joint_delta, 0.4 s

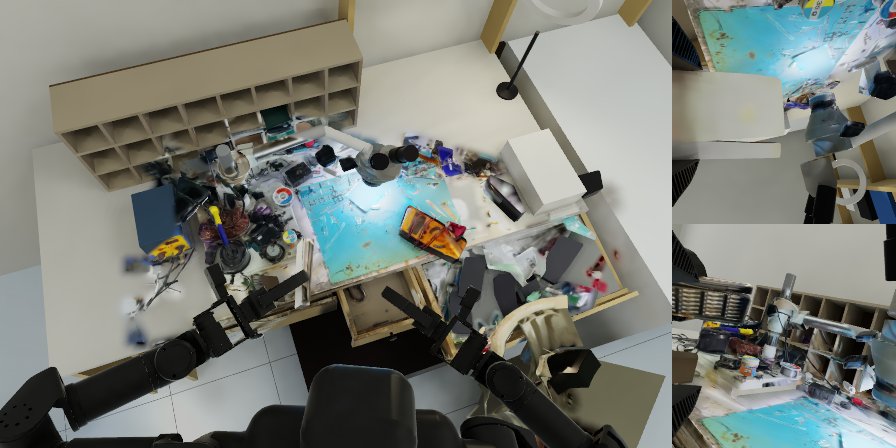R joints 21 -59 12 -135 -114 10 8, 362 -80 148, 58 81 -3, 21 -19 -96, 80. L joints -103 93 -133 -145 134 -8 -2, 379 113 176, 62 -75 -23, -9 -36 93, 70. Camera 49 40 1222, 41 0 -91, 3 -100 2

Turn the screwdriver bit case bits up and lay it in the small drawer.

R547570535477545444515501 L538342484529554362407459
